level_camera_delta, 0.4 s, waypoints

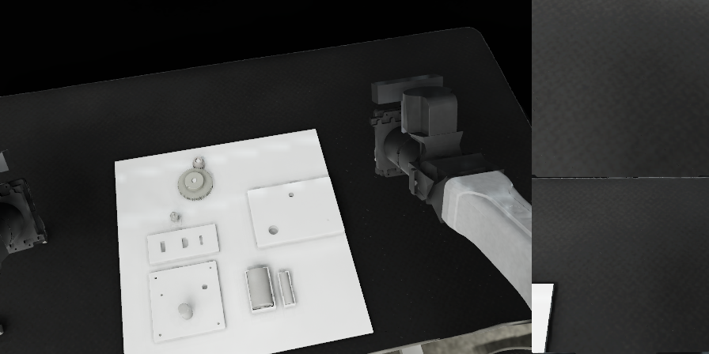R 193 678 389, -12 67 73, 99 0 17, 10. L -386 718 271, -20 75 63, 95 0 30, 28. Camera 763, 0 89 46, 100 0 0

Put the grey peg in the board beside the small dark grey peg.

R393481428501466498490 L503517491497498499501
